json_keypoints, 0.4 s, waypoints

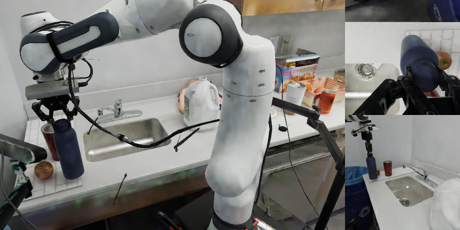R 462 329 237, 0 1 -100, 24 97 1, 42. Camera -328 443 675, 71 -50 -49, -58 -82 -1
{"arm": {"points": [462.0, 328.0, 357.0, 454.8, 298.6, 236.8, 469.9, 358.7, 237.2]}}

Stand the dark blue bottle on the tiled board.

{"arm": {"points": [474.0, 357.4, 335.3, 471.1, 346.7, 215.3, 476.0, 367.8, 215.3]}}
